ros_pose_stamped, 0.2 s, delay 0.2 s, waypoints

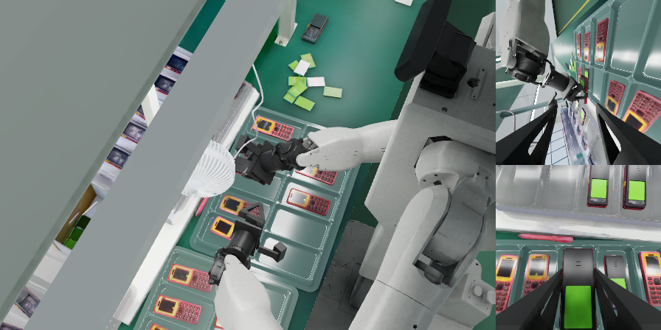R 468 6 81, 63 4 -78, 7 -100 1, 49. L 374 158 163, 5 -93 -37, 2 37 -93, 63. Camera 136 723 1604, 20 -42 -89, -91 -42 0
right_pose: {position: {x: 0.4680, y: 0.0060, z: 0.0805}, orientation: {x: -0.942, y: -0.033, z: -0.334, w: 0.008}}
right_gripper: {position: 0.0490}
left_pose: {position: {x: 0.3739, y: 0.1580, z: 0.1627}, orientation: {x: -0.005, y: 0.828, z: -0.560, w: 0.027}}
left_gripper: {position: 0.0628}

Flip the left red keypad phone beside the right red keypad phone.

right_pose: {position: {x: 0.4665, y: 0.0114, z: 0.0694}, orientation: {x: -0.943, y: -0.030, z: -0.331, w: 0.009}}
right_gripper: {position: 0.0303}
left_pose: {position: {x: 0.3713, y: 0.1575, z: 0.1607}, orientation: {x: -0.006, y: 0.828, z: -0.559, w: 0.028}}
left_gripper: {position: 0.0631}
